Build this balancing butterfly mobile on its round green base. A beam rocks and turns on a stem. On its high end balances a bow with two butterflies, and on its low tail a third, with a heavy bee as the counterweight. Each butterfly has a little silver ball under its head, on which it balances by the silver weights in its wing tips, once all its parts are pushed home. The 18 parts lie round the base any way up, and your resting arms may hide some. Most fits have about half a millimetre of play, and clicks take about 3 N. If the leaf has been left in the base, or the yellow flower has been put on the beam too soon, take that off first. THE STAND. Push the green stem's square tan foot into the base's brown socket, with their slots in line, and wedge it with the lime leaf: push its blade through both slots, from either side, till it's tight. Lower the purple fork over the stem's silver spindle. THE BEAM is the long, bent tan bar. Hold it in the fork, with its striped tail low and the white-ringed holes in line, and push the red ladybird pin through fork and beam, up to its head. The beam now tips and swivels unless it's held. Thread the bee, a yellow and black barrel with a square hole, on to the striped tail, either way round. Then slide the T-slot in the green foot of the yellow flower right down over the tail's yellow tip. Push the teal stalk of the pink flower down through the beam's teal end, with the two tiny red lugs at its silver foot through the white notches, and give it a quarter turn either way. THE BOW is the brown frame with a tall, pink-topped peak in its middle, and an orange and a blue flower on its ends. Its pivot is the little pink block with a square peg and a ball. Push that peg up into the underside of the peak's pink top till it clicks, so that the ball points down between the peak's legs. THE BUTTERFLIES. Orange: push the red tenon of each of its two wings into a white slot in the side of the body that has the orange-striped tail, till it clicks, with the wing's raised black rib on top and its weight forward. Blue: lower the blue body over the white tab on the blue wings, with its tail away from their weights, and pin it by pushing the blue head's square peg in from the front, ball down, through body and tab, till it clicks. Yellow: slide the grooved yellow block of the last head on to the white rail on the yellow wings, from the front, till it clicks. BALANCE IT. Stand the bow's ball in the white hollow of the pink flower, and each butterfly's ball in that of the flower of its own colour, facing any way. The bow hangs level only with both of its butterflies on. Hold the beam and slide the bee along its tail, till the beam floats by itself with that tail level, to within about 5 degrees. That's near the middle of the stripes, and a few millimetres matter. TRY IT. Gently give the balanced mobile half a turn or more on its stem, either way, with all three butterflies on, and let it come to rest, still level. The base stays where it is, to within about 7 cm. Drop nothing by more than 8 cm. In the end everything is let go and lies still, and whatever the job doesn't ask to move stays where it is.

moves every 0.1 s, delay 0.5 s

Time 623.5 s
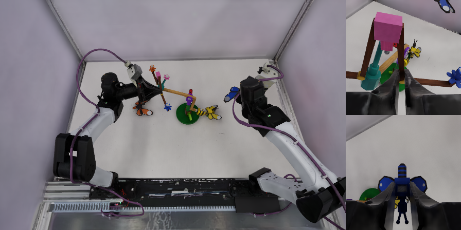C561 R565671374523540588589527464020 L483676380594504533533479408007

L501484503507500499494
L501489502505500499494
L500494500
hold
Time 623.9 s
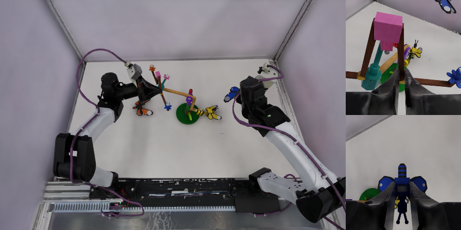C561 R565671374523540588589527464020 L483675380594503534533480408007

hold
L500502499
L500502499
L500502499
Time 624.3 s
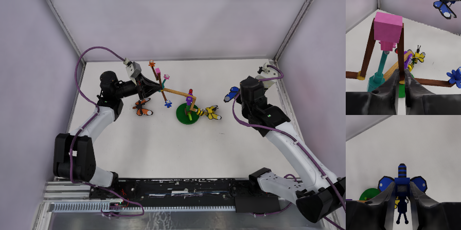C561 R565671374523540588589527464020 L483671381594500534533487407007

L500502499
L500502499
L500502499
L500502499
L500502499
L500502499
L500502499
L500502499
L500502499
L500502499
L506502501
L511501503
L511501503
L511501507
L509501510
L509501511
L510499512
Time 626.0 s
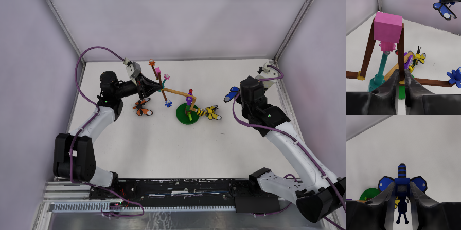C561 R565671374523540588589527464020 L484671381594499533533487406007

L509497512
L508495511
L507498510
L507500510
